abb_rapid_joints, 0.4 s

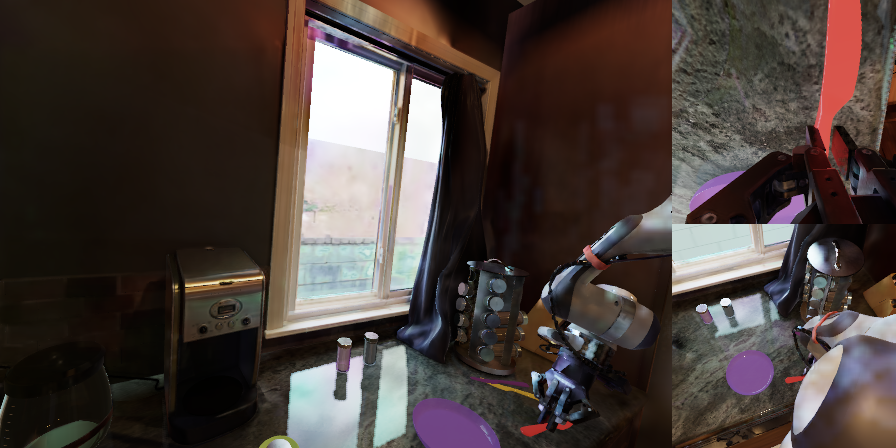R joints 41 -12 -88 -160 18 143 -140, 268 -167 53, 10 44 -89, -97 22 0, 16. Camera 41 577 528, 86 -51 -10, -50 -86 8
MoveAbsJ [40.5,-12.0,-88.4,-159.6,18.5,143.4,-140.4], vmax, fine, tool0;
g_MoveTo 15.8;

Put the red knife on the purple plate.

MoveAbsJ [31.4,-11.5,-71.0,-163.0,16.9,146.1,-130.1], vmax, fine, tool0;
g_MoveTo 0.4;
